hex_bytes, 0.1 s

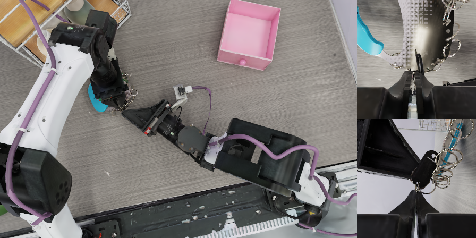R -127 660 128, -80 -2 60, 4 100 8, 2. L -154 661 159, 4 100 -8, 95 -1 31, 3. Camera 745, 1 99 17, 100 -1 0

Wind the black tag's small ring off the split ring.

7FD7FC8077FD80A800FFF8008008008038017F7FFF
